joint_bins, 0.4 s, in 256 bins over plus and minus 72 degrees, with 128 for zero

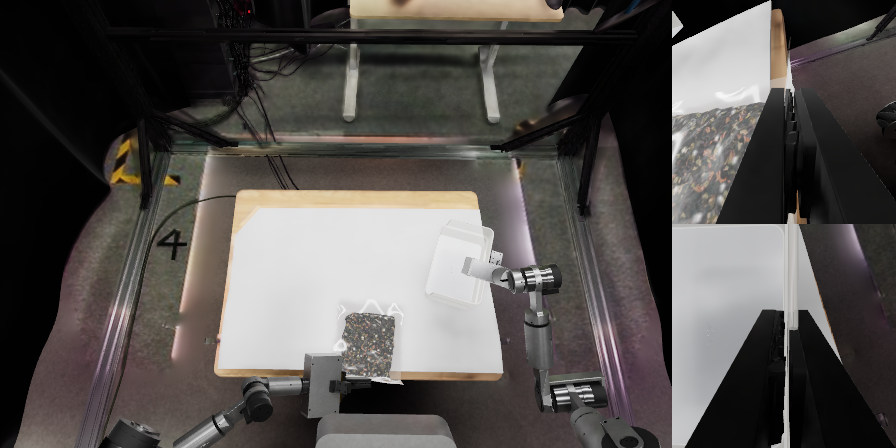R joints 157 -75 -76 -91 1 105 25, 518 -330 126, 43 -8 -90, -29 -95 -6, 2. L joints 58 92 -60 -98 -38 43 64, 237 -6 58, 12 -88 -47, -94 6 -35, 2. Camera 56 42 1292, 46 2 -89, 1 -100 -2

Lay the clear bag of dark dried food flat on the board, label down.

128 128 128 128 128 128 128 0 128 128 128 127 128 128 128 50
